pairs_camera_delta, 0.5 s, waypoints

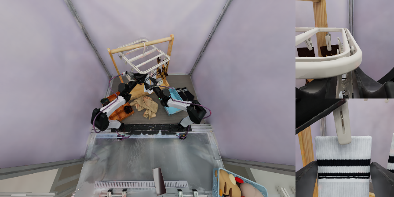R -5 -159 761, -60 -80 -3, 75 -58 31, 65. L -21 -196 691, 67 -72 -20, 61 68 -41, 17. Camera 950, -3 -50 -86

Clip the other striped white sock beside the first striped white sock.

R: position x=+1 y=-2 z=-4 rotation rx=+0.9 ry=-0.6 rz=+0.3 grip=-6 | L: position x=+0 y=+0 z=+5 rotation rx=-1.4 ry=-0.8 rz=+0.3 grip=-5
